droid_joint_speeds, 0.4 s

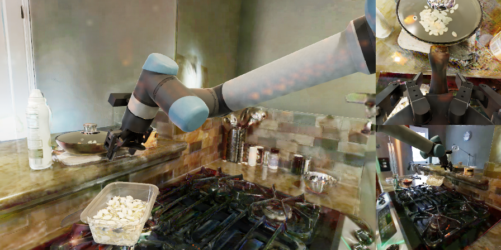R joints -182 -67 90 -143 -87 -5, 745 114 203, 52 3 -86, 5 -100 0, 66. Camera 208 489 412, 61 -77 -18, -78 -63 5

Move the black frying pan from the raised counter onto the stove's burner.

[-0.01, 0.00, 0.00, -0.01, 0.01, 0.00, 0.69]
